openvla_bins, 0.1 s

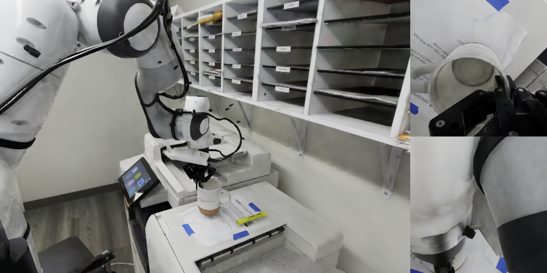R -21 189 932, 2 94 34, -91 -13 40, 8. Camera 586, -1 -95 -33

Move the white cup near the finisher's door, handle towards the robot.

126 128 129 128 141 133 1
